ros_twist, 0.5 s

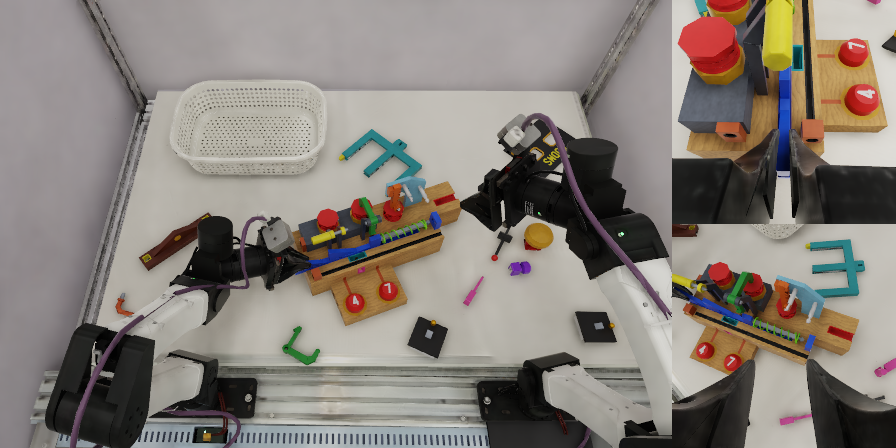R 262 -166 294, 63 65 -42, 69 -72 -7, 44. L 237 119 97, 35 -90 -26, -93 -37 2, 9. Camera -182 46 958, 50 1 -86, 1 -100 -1

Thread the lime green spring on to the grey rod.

right_twist: {linear: {x: 0.000, y: 0.000, z: 0.000}, angular: {x: 0.00, y: 0.00, z: 0.00}}
right_gripper: {position: 0.044}
left_twist: {linear: {x: 0.000, y: -0.001, z: 0.002}, angular: {x: 0.00, y: -0.01, z: 0.00}}
left_gripper: {position: 0.000}
